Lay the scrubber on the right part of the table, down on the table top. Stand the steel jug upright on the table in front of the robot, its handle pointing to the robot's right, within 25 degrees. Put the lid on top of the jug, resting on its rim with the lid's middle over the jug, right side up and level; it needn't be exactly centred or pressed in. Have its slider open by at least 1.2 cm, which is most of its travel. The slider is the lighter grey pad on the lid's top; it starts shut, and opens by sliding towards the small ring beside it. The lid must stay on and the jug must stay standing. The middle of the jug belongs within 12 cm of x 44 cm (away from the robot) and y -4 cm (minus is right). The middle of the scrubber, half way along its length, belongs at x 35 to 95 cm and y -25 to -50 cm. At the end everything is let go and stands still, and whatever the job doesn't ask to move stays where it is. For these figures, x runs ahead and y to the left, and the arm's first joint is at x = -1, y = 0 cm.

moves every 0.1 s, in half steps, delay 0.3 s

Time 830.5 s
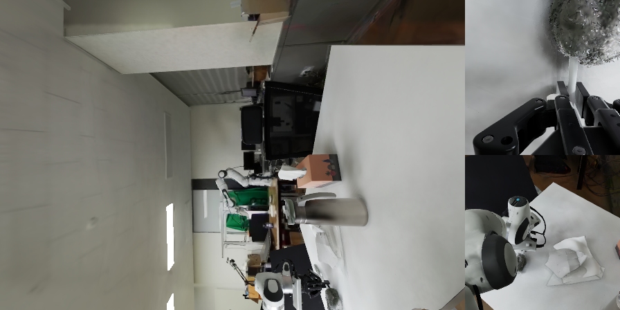C685 R780595299500600499537501593009e695458340

R500500500500500500493
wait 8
R494454497
R487406491
R457386476502506502494
R434406464502512502494
R419440448498514500494
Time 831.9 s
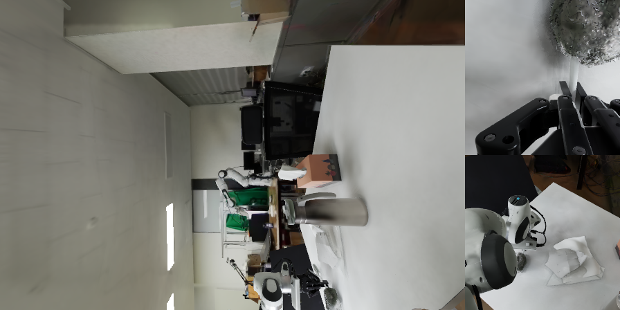C685 R780590298500600499537501593006e693455340

R421444450498514498494
R419438452500514500495
R419436450500514500495
R419440450500512500495
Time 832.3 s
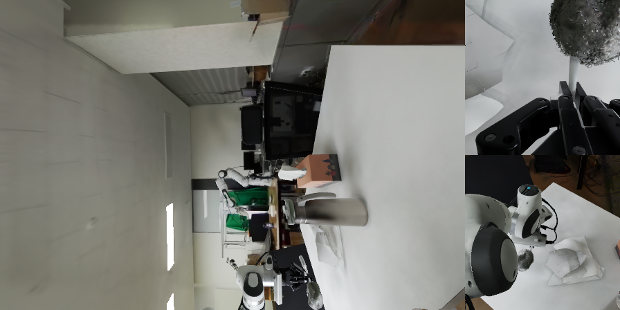C685 R767571289500600499545501589005e685437339

R419440450500512500495e440442480
R419438450500514500495e436444480
R419436448500514500495
R419438452500512500495
